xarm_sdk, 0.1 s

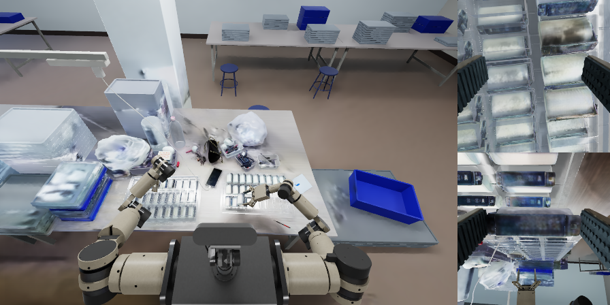R 444 -112 103, 8 71 -70, -100 7 -4, 72. L 518 442 128, 8 26 -96, 100 -7 7, 75. Camera -104 0 1184, 65 -1 -76, 0 -100 2
right.set_servo_cartesian([444.4, -112.3, 102.5, -176.6, 45.1, -91.7])
right.set_gripper_position(806)
left.set_servo_cartesian([518.2, 441.8, 128.3, 176.0, -15.5, 87.0])
left.set_gripper_position(848)

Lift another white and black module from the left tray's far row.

right.set_servo_cartesian([452.7, -165.3, 91.7, -178.0, 45.1, -91.7])
right.set_gripper_position(683)
left.set_servo_cartesian([539.5, 504.8, 128.3, 177.5, -15.5, 88.7])
left.set_gripper_position(850)
